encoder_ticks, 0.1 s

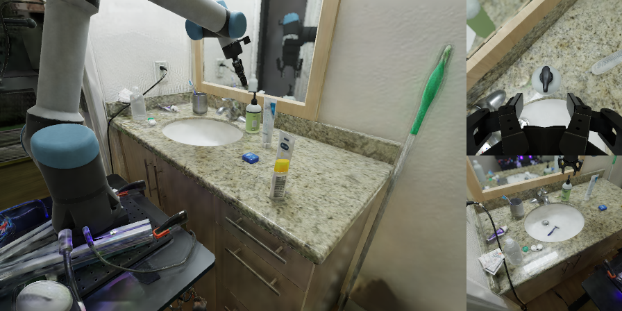R joints -179 -70 85 -120 -108 48, 683 73 224, 26 -31 -91, -76 -65 0, 56. Camera -92 -575 375, 66 60 -45, 68 -73 3
16,1251,3012,677,815,2598,56

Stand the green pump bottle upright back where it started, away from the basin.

11,1252,3008,672,810,2585,56
